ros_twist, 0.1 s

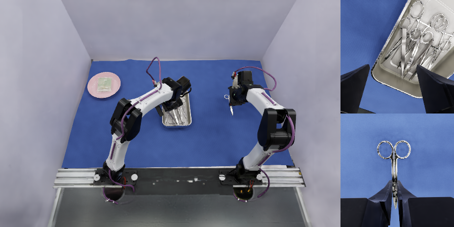R 385 -304 71, 47 1 -88, 2 -100 0, 10. L 330 54 86, 32 23 -92, 53 -85 -3, 86. Camera -176 54 952, 49 -2 -87, 0 -100 2

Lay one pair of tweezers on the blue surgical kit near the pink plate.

right_twist: {linear: {x: 0.013, y: 0.002, z: -0.091}, angular: {x: 0.00, y: -0.04, z: 0.00}}
right_gripper: {position: 0.000}
left_twist: {linear: {x: 0.000, y: 0.000, z: 0.000}, angular: {x: 0.00, y: 0.00, z: 0.00}}
left_gripper: {position: 0.044}
